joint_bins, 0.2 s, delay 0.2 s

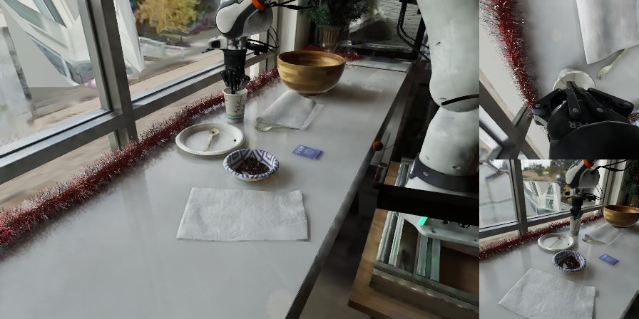R joints -20 34 2 -93 -1 127 -89, 656 -216 93, 0 0 -100, -96 30 0, 7. Camera 103 737 489, 42 -75 -51, -87 -49 0

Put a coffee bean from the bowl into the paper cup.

128 128 128 128 128 128 127 56
